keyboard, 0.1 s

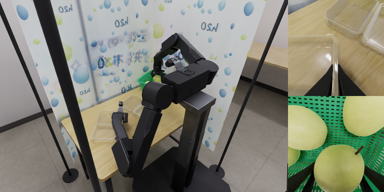R 130 791 1435, 0 100 -3, -87 2 50, 78. L -156 818 917, 0 70 71, 100 2 -2, 10. Camera 864, 0 56 83, 100 0 0

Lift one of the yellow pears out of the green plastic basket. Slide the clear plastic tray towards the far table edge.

R> a1 r11 s4 k1 j1 x8 L> a6 w7 q1 x6
